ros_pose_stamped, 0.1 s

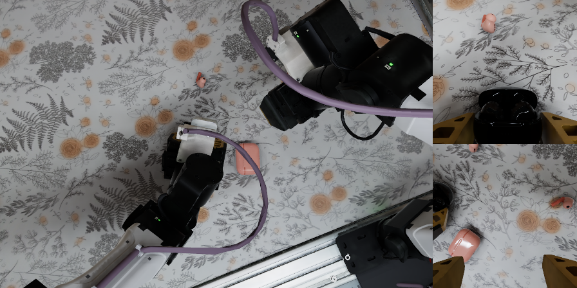R 281 -191 133, 27 22 -94, 30 -94 -14, 61. L 289 -39 22, 67 -41 -61, -52 -85 0, 49. Camera 133 -6 762, 18 -8 -98, -36 -93 1
right_pose: {position: {x: 0.2808, y: -0.1909, z: 0.1335}, orientation: {x: -0.974, y: -0.140, z: -0.153, w: 0.091}}
right_gripper: {position: 0.0606}
left_pose: {position: {x: 0.2889, y: -0.0393, z: 0.0215}, orientation: {x: 0.864, y: -0.245, z: 0.423, w: 0.118}}
left_gripper: {position: 0.0489}

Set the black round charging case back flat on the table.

right_pose: {position: {x: 0.2598, y: -0.1780, z: 0.1179}, orientation: {x: -0.942, y: -0.267, z: -0.174, w: 0.105}}
right_gripper: {position: 0.0700}
left_pose: {position: {x: 0.2808, y: -0.0235, z: 0.0200}, orientation: {x: 0.899, y: -0.242, z: 0.353, w: 0.094}}
left_gripper: {position: 0.0433}
